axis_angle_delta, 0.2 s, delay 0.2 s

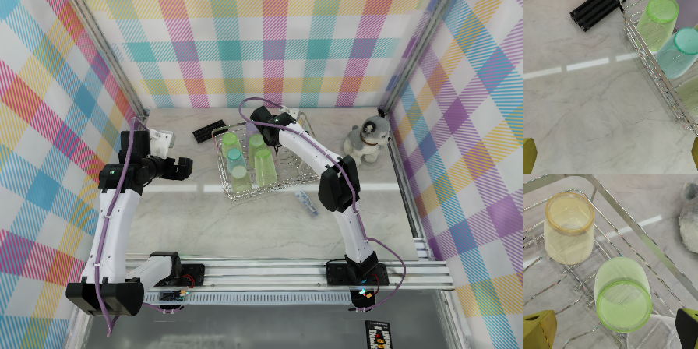R 462 -110 173, 57 -46 -68, -42 -88 23, 72. L 285 281 276, 64 -14 -75, -20 -98 1, 92. Camera -161 -1 960, 50 1 -86, 0 -100 -1

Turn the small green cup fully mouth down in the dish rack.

right position: -0.5 -0.6 -2.3; rotation: -0.79 0.01 -0.61 4.3; gripper: 7.2
left position: 0.0 0.0 0.0; rotation: 0.04 1.00 0.02 0.1; gripper: 9.3
